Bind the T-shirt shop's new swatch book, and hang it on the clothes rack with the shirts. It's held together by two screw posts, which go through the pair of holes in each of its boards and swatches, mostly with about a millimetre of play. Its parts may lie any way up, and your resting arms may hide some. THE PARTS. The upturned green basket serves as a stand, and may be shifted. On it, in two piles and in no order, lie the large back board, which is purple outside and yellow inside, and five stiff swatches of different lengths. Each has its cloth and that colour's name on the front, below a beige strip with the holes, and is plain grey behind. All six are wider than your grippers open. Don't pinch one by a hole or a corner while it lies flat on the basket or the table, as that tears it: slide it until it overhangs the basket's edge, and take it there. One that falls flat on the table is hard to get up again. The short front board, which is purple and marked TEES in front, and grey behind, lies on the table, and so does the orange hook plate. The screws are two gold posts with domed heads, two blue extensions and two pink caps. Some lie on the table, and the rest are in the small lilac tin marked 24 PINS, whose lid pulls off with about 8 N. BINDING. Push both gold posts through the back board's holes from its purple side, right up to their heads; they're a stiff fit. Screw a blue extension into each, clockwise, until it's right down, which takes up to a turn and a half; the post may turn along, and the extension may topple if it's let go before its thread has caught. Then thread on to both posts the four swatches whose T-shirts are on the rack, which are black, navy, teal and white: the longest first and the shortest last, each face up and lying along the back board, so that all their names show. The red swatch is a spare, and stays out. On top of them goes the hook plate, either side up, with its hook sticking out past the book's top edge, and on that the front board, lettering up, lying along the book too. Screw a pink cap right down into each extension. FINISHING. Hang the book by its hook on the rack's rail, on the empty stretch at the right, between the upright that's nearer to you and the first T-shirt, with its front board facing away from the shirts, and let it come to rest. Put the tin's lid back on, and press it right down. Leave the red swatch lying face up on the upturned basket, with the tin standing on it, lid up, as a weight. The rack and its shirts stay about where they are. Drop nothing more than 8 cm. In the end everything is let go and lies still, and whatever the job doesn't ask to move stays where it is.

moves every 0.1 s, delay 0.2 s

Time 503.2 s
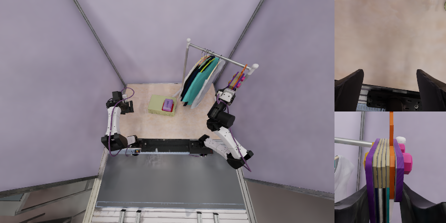C562 R590608345554452569574489434035 L409694352494591541599499517075

R487540559493491501490
R483535547490491497490
R481532541487492493490
R481530537486493491490
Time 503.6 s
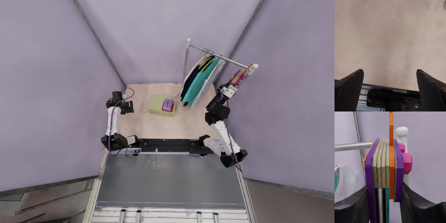C562 R594612354562453563574509434035 L409694352494591540599499517075

R482529536485495490490
R483530536484495489490
R483529536484496489490
R485526531485496490490
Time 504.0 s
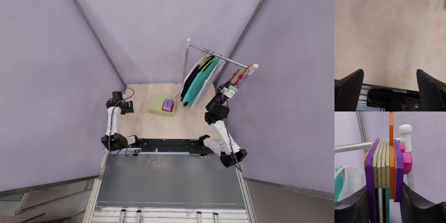C562 R593612356562453563576513436035 L409694352494591540599499517075

R488521525487497491490
R493514514491498494490
R498506505495499497490
R502497496
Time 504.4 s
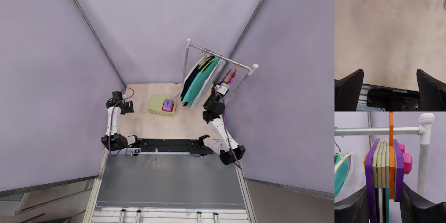C562 R589619364555456571579499438035 L409694352494591540599499517075

R503495494
R504493493503501502490
R504494494503501502490
R503495495503501502490
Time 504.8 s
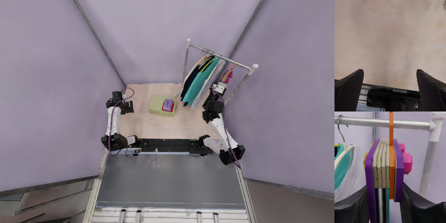C562 R588621366553458574579493439035 L409694352494591540599499517075

R502496497
R502497498
R502497498
R502497498
R501497498
